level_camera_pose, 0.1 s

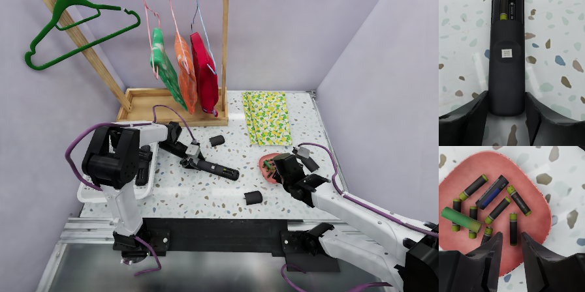R 272 667 223, 27 74 61, 90 3 -44, 22. L -80 683 274, 85 44 -28, -30 -2 -95, 46. Camera 703, 0 88 47, 100 0 0
R568667306527574561590503456022 L480671319585544472470498405046

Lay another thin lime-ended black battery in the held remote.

R568668305527576559590501457021 L480671319585544472470499405000
